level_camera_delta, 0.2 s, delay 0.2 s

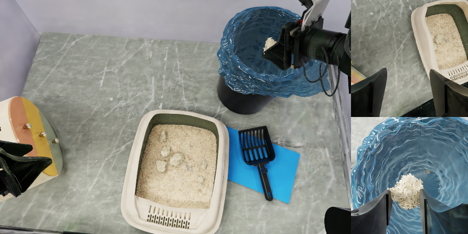R 231 474 346, -55 52 66, 79 5 61, 38. L -279 462 92, 52 50 69, 85 -27 -45, 59. Camera 770, 0 94 34, 100 0 0

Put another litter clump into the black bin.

R507499525508500500462 L500500500500500500501
